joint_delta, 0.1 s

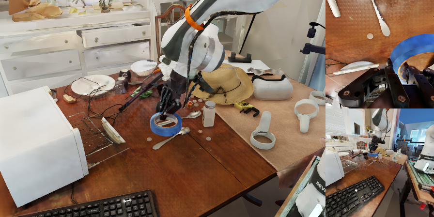R joints 0 10 4 -137 49 153 -100, 541 70 150, 22 37 -90, -87 50 0, 20. Camera 4 642 694, 57 -61 -55, -73 -68 0

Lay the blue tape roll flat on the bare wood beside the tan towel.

R476466498443547494420480
